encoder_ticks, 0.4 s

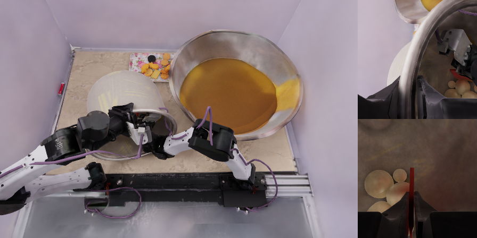R joints 73 124 65 42 54 44, 276 155 84, 94 29 -19, 16 -85 -49, 5. L joints -63 40 56 -38 -20 56, 186 134 324, 70 -62 -35, -53 -12 -84, 19. Camera -172 10 965, 45 -4 -89, -1 -100 4
2873,3457,2785,2528,2660,2544,5,1334,2498,2691,1612,1816,2690,19

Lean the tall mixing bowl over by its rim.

2893,3486,2785,2592,2647,2741,0,1334,2498,2691,1612,1816,2690,0
